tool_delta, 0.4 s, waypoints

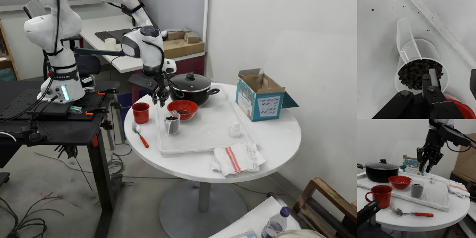R -84 587 1072, 6 98 19, -81 -6 58, 35. Camera 767, 0 53 85, 100 -1 0

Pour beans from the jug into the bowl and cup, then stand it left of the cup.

R489472504497497471501
